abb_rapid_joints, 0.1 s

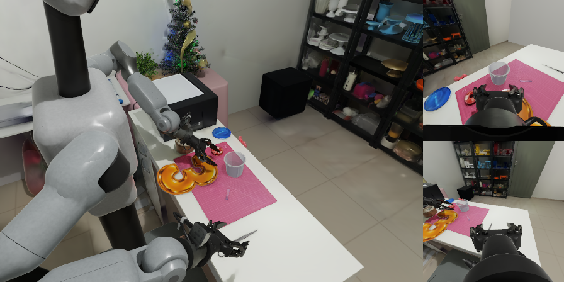R joints 43 -61 -106 138 40 -19 -18, 297 -322 188, 78 25 -58, 31 -95 1, 89. L joints -12 -34 90 -110 -75 2 -26, 467 101 72, 63 -46 -63, -61 -79 -4, 88. Camera 20 -681 926, 36 68 -64, 88 -47 0
T_ROB_R: MoveAbsJ [43.4,-60.6,-106.5,138.3,39.8,-19.0,-18.2], vmax, fine, tool0;
T_ROB_R: g_MoveTo 89.4;
T_ROB_L: MoveAbsJ [-12.2,-33.9,90.3,-110.3,-74.8,2.2,-26.1], vmax, fine, tool0;
T_ROB_L: g_MoveTo 88.1;

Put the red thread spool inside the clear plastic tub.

T_ROB_L: MoveAbsJ [-19.1,-32.3,91.1,-108.3,-73.4,11.7,-16.1], vmax, fine, tool0;
T_ROB_L: g_MoveTo 89.4;
